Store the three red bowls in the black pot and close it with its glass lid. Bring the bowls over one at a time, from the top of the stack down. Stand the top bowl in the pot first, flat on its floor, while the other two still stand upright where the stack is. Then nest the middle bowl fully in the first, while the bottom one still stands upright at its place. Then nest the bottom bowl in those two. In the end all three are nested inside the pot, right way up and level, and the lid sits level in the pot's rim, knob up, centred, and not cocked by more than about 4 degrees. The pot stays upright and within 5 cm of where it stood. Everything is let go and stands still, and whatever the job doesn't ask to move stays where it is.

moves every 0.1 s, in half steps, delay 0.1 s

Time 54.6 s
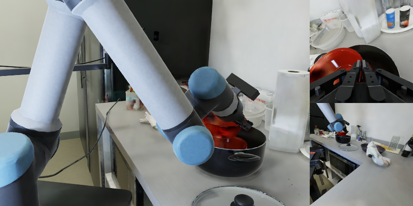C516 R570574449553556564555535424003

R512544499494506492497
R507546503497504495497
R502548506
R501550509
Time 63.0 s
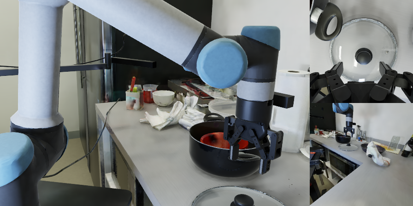C516 R556579392500600500557500418072

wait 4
R499534496
R495596482
R488628476
R487614477
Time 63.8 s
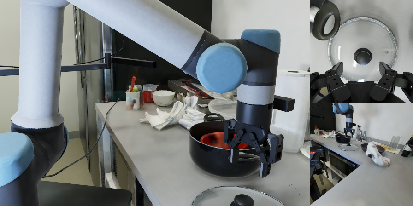C516 R556583391500600500557500418072

R487584485
R490550492
R492528496
R494516499
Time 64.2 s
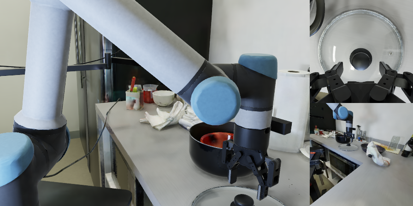C516 R555594389500600500557500418072

R497510499
R498504501
hold
hold
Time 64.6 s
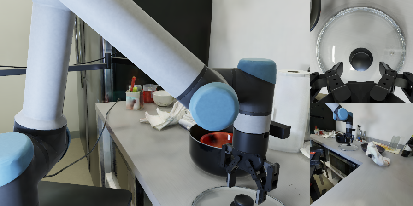C516 R554596388500600500557500418072

R500496500
R500496500
R500496500
R501496502
R503496501
R503496501
R503496501
R503496501
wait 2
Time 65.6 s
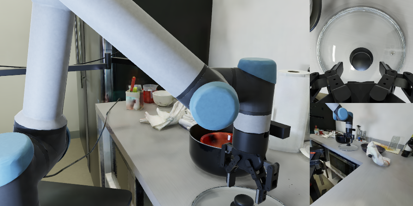C516 R554595388499600500557500418072

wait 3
R500514500
R500526500
R500534500
R498540501500500500491
R496542501501500502491
